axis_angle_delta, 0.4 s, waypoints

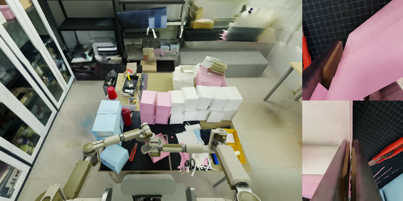R 432 3 141, 23 10 -97, -47 88 -2, 1. L 503 36 82, 0 -1 -100, -14 -99 0, 16. Camera -59 -9 1301, 65 0 -76, 0 -100 0

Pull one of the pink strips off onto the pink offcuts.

right position: -4.3 -2.0 3.4; rotation: -0.45 0.89 0.00 11.9; gripper: 0.0
left rotation: 0.61 0.05 -0.79 0.4; gripper: 1.3
